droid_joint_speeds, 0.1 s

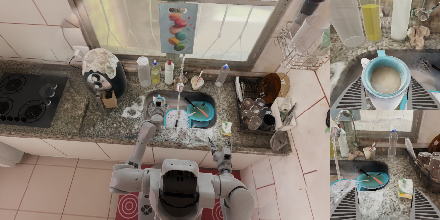R joints -128 3 9 -162 6 -17 5, 332 -265 272, 92 -1 -39, 0 -100 0, 119. L joints 47 8 15 -119 -38 63 42, 622 133 173, 79 1 -62, 1 -100 0, 98. Camera -115 49 1420, 48 3 -88, 7 -100 1

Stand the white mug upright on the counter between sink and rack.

[0.09, -0.07, 0.12, -0.02, 0.05, -0.10, 0.14, 0.01, 0.02, 0.13, -0.04, -0.14, -0.09, 0.11, -0.13, 0.24]
